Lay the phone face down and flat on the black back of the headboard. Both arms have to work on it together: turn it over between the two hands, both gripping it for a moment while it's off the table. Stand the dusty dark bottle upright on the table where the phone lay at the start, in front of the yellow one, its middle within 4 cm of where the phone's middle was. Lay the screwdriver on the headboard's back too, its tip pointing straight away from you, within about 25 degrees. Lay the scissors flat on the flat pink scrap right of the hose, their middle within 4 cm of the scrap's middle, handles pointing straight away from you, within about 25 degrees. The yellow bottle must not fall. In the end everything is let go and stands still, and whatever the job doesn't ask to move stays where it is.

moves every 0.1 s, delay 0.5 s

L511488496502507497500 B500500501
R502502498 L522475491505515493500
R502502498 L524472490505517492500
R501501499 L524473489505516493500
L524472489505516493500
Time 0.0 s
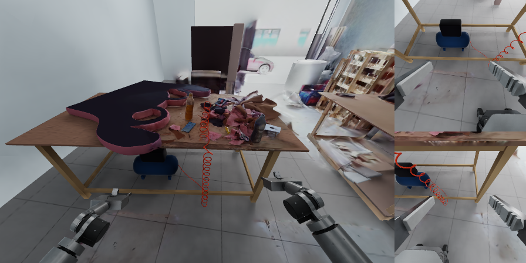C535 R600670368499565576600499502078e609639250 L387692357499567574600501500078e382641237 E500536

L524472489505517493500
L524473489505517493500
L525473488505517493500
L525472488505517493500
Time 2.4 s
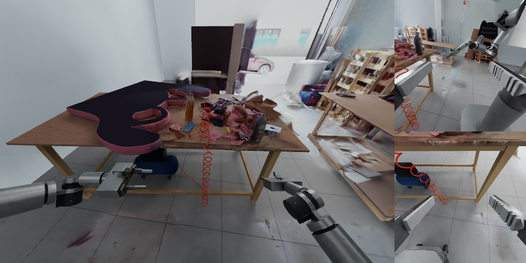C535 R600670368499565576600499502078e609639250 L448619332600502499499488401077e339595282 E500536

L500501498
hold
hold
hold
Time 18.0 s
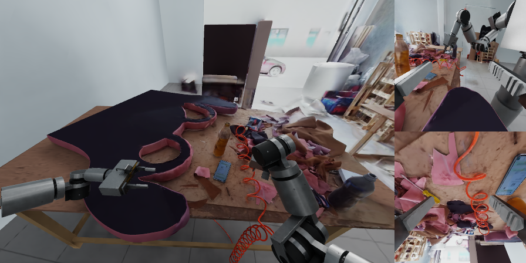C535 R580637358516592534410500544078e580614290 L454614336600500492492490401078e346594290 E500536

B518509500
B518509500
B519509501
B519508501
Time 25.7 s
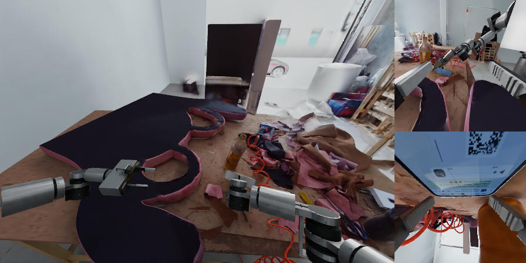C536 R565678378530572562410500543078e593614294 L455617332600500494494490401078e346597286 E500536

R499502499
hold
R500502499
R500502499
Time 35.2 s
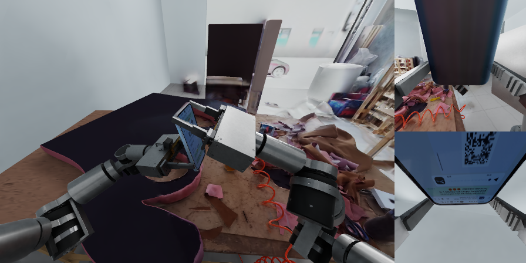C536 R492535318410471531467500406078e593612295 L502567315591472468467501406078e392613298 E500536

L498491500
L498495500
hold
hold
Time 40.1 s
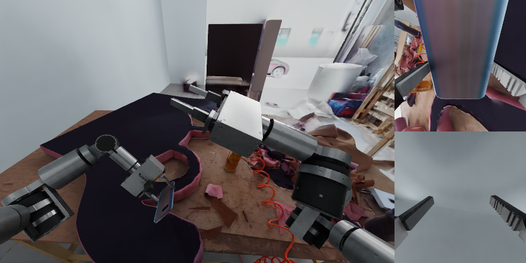C536 R492526318410471532467500406080e592603302 L465636325563575478423555468078e373600301 E500536

L445506517506505517490e492493499
L460502511503503512490e494495499
L477500506502502507490e497497500
L491500503501501503490e498499500
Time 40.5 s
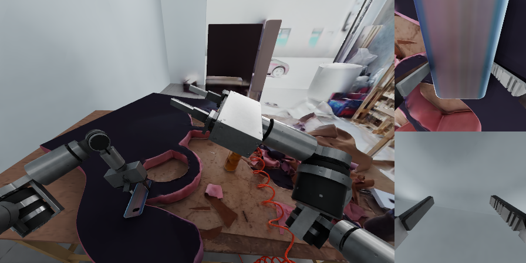C536 R492526318410471532467500406080e592603302 L430653339525597494403525495078e367595301 E500536

hold
hold
hold
hold
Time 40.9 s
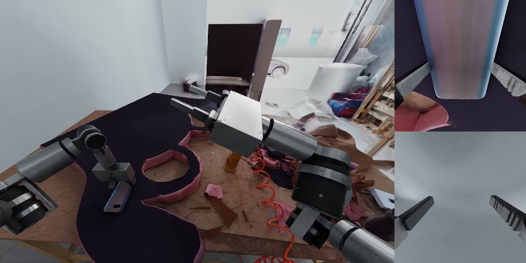C536 R492526318410471532467500406080e592603302 L409655345502600500400502503078e364593301 E500536

L500501500
L500502500
L500502500
L500502500
L500503500
L500503500
L500502500
L500502500
L500502500
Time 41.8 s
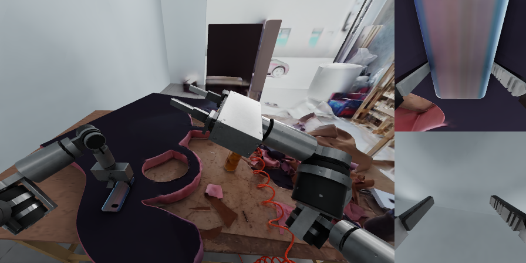C536 R492526318410471532467500406080e592603302 L407655345501600500400501504078e363592301 E500536

L500503500
L500503500
L500502500
L500502500
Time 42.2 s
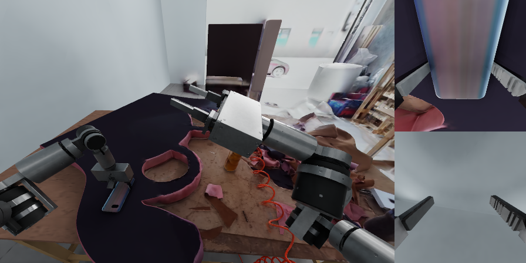C536 R492526318410471532467500406080e592603302 L407656345501600500400501504078e363593300 E500536

L500503500
L500503500
L500502500
L500500500
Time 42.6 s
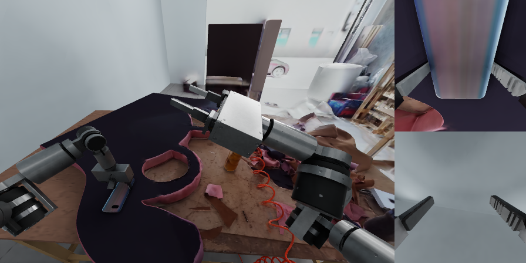C536 R492526318410471532467500406080e592603302 L407657345501600500400501504078e363593300 E500536

hold
hold
hold
L500501500500500500514
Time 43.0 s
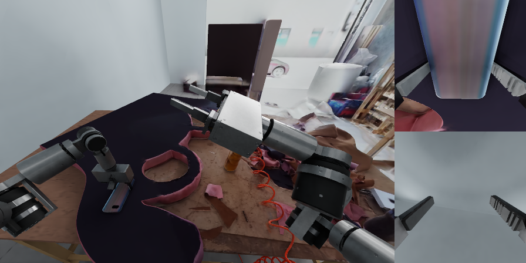C536 R492526318410471532467500406080e592603302 L407658345501600500400501503078e363593300 E500536

hold
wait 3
L500494500
L500487500
L509474500
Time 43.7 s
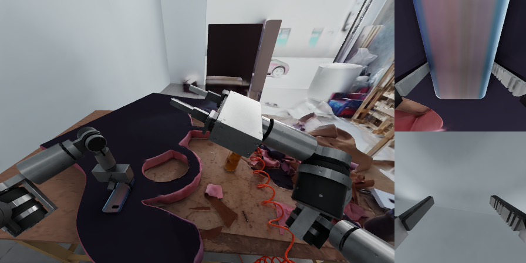C536 R492526318410471532467500406080e592603302 L407658345501600500400501504079e363593300 E500536

L518463500
L523457500
L524456500
L524456501
L524456500
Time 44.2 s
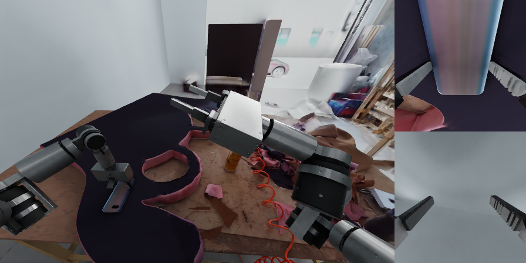C536 R492526318410471532467500406080e592603302 L407654345500600500400500504078e364591301 E500536

L514475500
L504494501
hold
Le498496500
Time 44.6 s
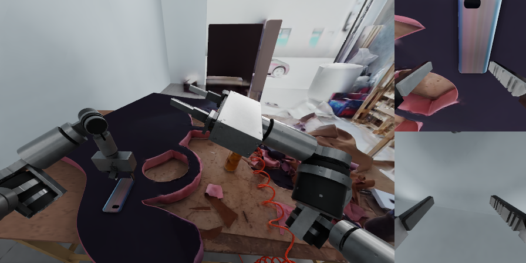C536 R492526318410471532467500406080e592603302 L417636345500600500400500504078e370583307 E500536

Le497496500
hold
hold
hold
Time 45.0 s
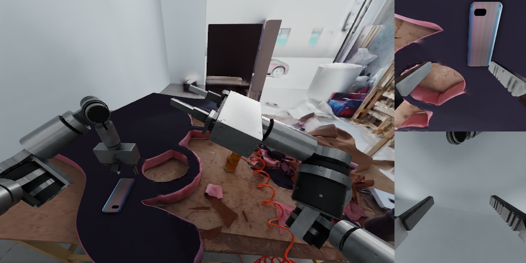C536 R492526318410471532467500406080e592603302 L422627345501600500400501505078e376577310 E500536

R500500500500500500465
R500500500500500500465
R499500500500500500486
hold
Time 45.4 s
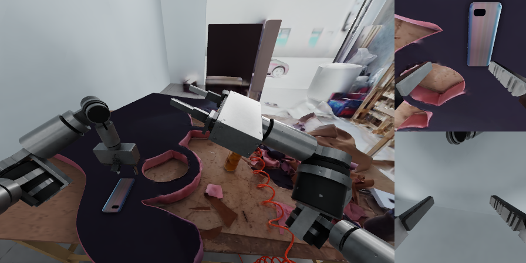C536 R492526318410471532467500406080e592603302 L422627345500600500400500505078e375577310 E500536

hold
hold
hold
hold
